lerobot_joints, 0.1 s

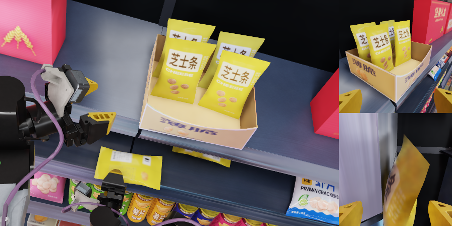R joints 66 152 82 63 64 -85, 353 149 17, 100 3 -5, 5 3 100, 62. L joints 19 56 62 -7 69 0, 281 211 427, 64 -77 -1, -77 -64 1, 68. Camera -174 155 984, 64 -10 -76, 13 -96 24
{"right_j1.pos": 66.3, "right_j2.pos": 152.3, "right_j3.pos": 81.5, "right_j4.pos": 63.4, "right_j5.pos": 64.5, "right_j6.pos": -85.2, "right_grip.pos": 66, "left_j1.pos": 18.8, "left_j2.pos": 56.0, "left_j3.pos": 62.1, "left_j4.pos": -6.5, "left_j5.pos": 68.6, "left_j6.pos": -0.3, "left_grip.pos": 73}

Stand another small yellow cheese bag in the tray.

{"right_j1.pos": 65.4, "right_j2.pos": 152.5, "right_j3.pos": 83.2, "right_j4.pos": 63.4, "right_j5.pos": 62.7, "right_j6.pos": -85.7, "right_grip.pos": 60, "left_j1.pos": 18.8, "left_j2.pos": 56.0, "left_j3.pos": 62.1, "left_j4.pos": -6.5, "left_j5.pos": 68.6, "left_j6.pos": -0.3, "left_grip.pos": 74}
